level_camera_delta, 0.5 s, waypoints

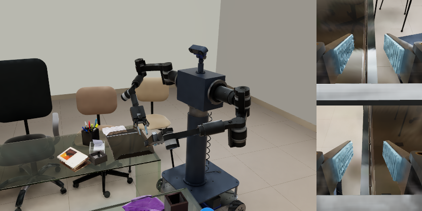R -103 827 1719, 26 63 -73, -94 0 -34, 44. L -45 830 1562, -27 62 74, 94 0 34, 44. Base. Camera 860, 0 34 94, 100 0 0

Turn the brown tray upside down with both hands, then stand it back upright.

R499431500500500500502 L499430500500500500502
